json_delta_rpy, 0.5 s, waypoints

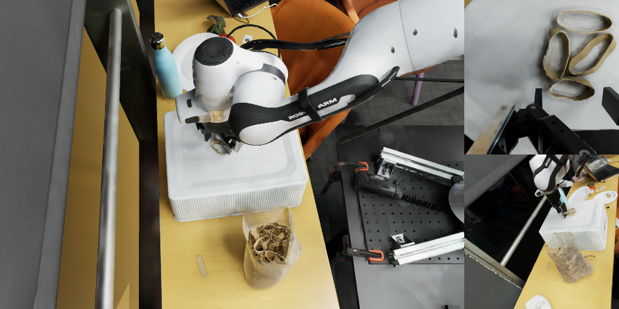R 706 -92 183, 0 0 -100, -87 50 0, 67. Camera 656 355 1009, 2 -45 -89, -100 -4 0

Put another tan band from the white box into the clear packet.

{"arm": {"position": {"x": -1.7, "y": 0.0, "z": -20.1}, "rotation": {"roll": -0.1, "pitch": 0.1, "yaw": -0.5}, "grip": 0.74}}
